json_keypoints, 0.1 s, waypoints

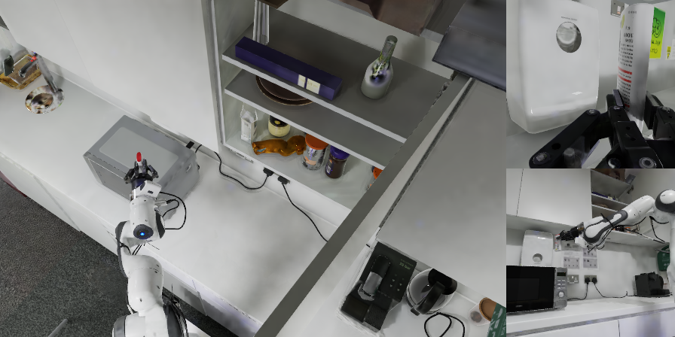R 469 482 455, 69 70 -17, -72 70 -3, 24. Camera -42 -391 1862, 45 29 -85, 56 -83 1
{"arm": {"points": [386.3, 397.6, 475.7, 484.9, 466.8, 456.0, 453.7, 497.1, 454.8]}}

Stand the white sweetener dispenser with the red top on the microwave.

{"arm": {"points": [407.4, 454.9, 449.7, 500.8, 529.6, 432.7, 480.3, 549.8, 432.6]}}
